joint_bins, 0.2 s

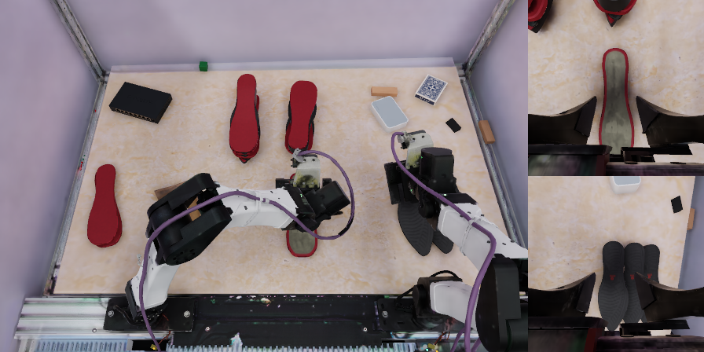R joints 1 66 27 -3 3 -12, 301 -316 69, 73 -4 -69, 13 -97 19, 80. L joints -64 118 75 -23 -40 -55, 271 -45 23, 71 1 -71, 0 -100 -1, 81. Camera -165 15 956, 49 3 -87, 1 -100 -3

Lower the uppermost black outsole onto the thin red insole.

128 132 124 137 129 128 234 128 126 129 125 128 128 236
